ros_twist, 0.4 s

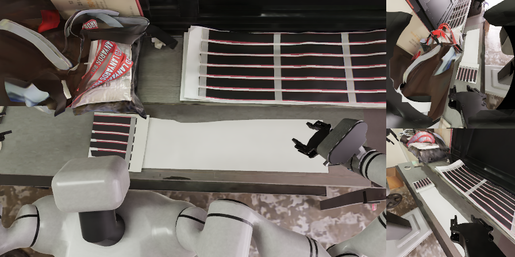R 231 -430 311, 51 40 -77, 73 -67 14, 50. L 244 328 362, 45 -41 -79, -89 -25 -37, 43. Camera 4 -201 1147, 28 6 -96, 1 -100 -6

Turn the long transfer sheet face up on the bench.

right_twist: {linear: {x: -0.028, y: -0.004, z: -0.057}, angular: {x: -0.16, y: 0.06, z: 0.21}}
right_gripper: {position: 0.044}
left_twist: {linear: {x: -0.003, y: -0.055, z: -0.105}, angular: {x: 0.14, y: -0.07, z: -0.46}}
left_gripper: {position: 0.037}
